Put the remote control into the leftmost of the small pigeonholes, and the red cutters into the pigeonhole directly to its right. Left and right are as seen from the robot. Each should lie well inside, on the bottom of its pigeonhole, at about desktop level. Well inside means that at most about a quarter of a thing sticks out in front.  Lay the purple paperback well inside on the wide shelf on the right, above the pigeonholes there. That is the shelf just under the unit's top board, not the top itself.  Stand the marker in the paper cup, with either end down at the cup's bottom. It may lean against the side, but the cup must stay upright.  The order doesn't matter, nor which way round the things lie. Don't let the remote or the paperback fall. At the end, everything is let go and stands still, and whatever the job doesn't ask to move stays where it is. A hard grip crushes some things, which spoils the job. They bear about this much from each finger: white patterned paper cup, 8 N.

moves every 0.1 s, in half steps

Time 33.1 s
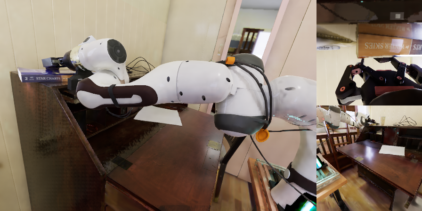C519 R399529414419528551447502415088e558519350

R488502483497496503460
R492494484498498501460
R494488488498498501460
R499488496500500500460
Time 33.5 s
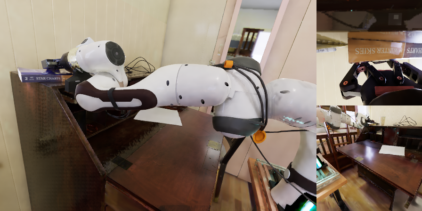C519 R398530412418527550448501414065e558521352

R502492500500500500460
R503496505500502500460
R503496505500500500460
R503496503500500500460
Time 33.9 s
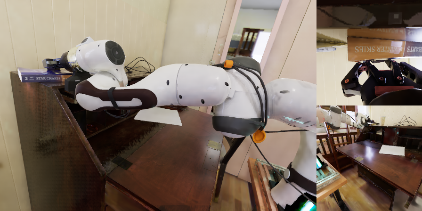C519 R398529412418527550448500415055e558521352

R504496501
R502496499
R502496499
hold
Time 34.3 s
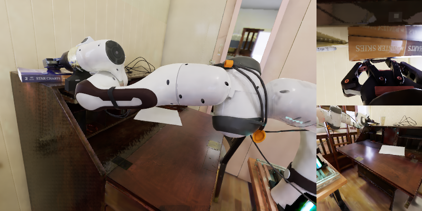C519 R398529412418527550448500415055e558520352

R510484494
R516470492
R531460483
R543458473
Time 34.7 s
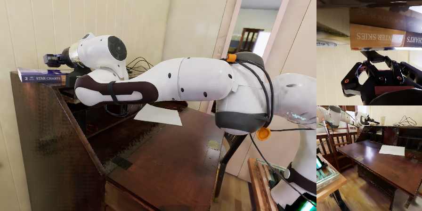C519 R399524411417527549449500414055e559517349

R539474474
R533492481
R524504493
R518508502
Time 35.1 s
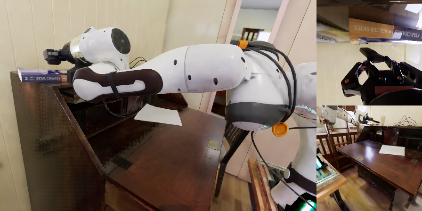C519 R402521407417528549449500414055e560510343

R515506508
R511502507
R508500502
R504496499
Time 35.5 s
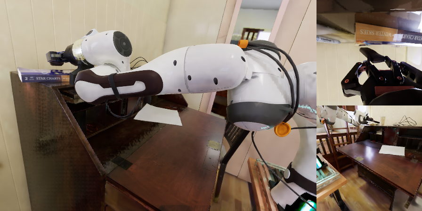C519 R403522409418527550448501415055e560510342

R501496496
R501496496
hold
hold
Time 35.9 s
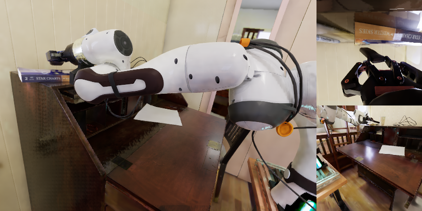C519 R404522408418528550448501414055e560509341

hold
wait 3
R501504504498494501490
R506508510498488501490
R508508516496482501490
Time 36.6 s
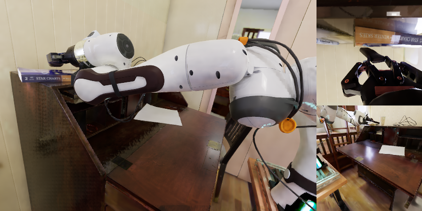C519 R404524408416527547451500413055e561507343

R511504523494480501490
R513496524496478499490
R515492524496478499490
R515496522498478500490
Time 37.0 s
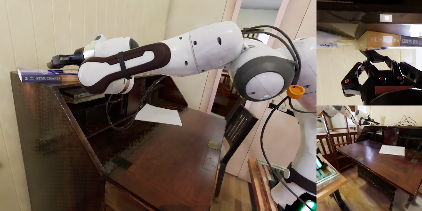C519 R405525410411528536462496408055e563499355

R517506523498480500490
R517518523499482498490
R517530523499486498490
R514532520499492496490
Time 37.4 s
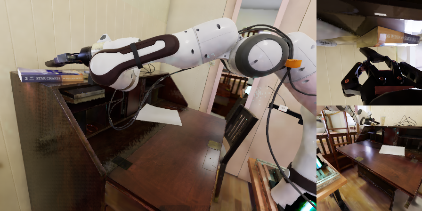C519 R406524411408527527471495404055e566494367

R512530517
R509526514
R507522512
R507522516499500498530
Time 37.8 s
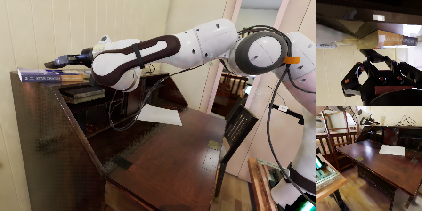C519 R407525411407528525473495404055e567493369

R508522520499502496530
R507520522499502498530
R506514518499502498522
R502510509498502500512
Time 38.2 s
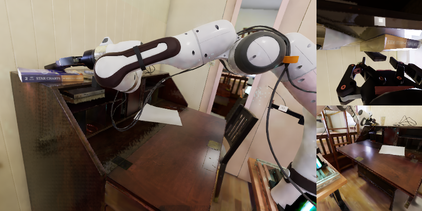C519 R408527413408529526472496404084e567493371

R500506502
R499504498
R497502497
hold
